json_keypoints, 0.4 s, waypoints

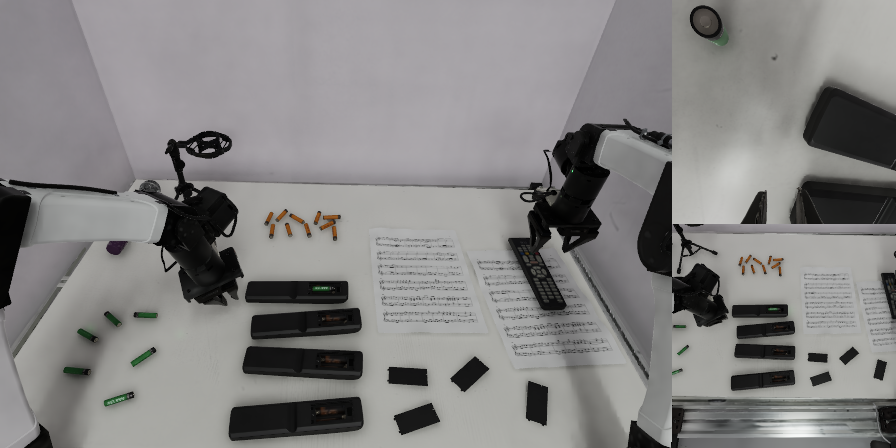R 439 -427 93, 4 0 -100, -5 100 0, 62. L 327 204 53, 19 -19 -96, 38 -89 25, 20. Camera -176 7 670, 76 0 -65, 1 -100 2
{"right": {"points": [434.6, -427.2, 213.4, 441.1, -468.3, 93.6, 437.2, -386.6, 93.3]}, "left": {"points": [303.6, 227.0, 168.5, 334.6, 186.5, 58.0, 319.2, 222.2, 47.9]}}

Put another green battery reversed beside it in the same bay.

{"right": {"points": [434.6, -427.2, 213.6, 441.2, -468.3, 93.8, 437.4, -386.5, 93.5]}, "left": {"points": [260.8, 351.1, 196.6, 315.6, 352.3, 88.0, 287.0, 379.4, 81.2]}}
